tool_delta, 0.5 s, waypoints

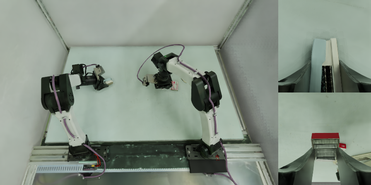R 163 807 493, -1 100 3, -18 -3 98, 37. L -224 846 538, 78 47 41, 46 0 -89, 42. Camera 867, -1 88 48, 100 1 0

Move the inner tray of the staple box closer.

R557529519503500453497 L501503506497503501526
